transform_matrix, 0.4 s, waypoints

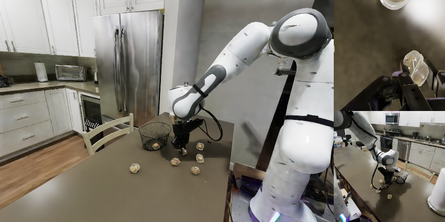R 414 -77 23, -22 0 -97, 27 96 -6, 26. Camera 224 558 483, 40 -85 -33, -89 -45 7
matrix: -0.936 0.273 -0.222 0.414 0.281 0.960 0.000 -0.077 0.213 -0.063 -0.975 0.023; gripper: 0.026

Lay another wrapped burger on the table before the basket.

matrix: -0.935 0.280 -0.220 0.414 0.288 0.958 -0.003 -0.076 0.209 -0.066 -0.976 0.026
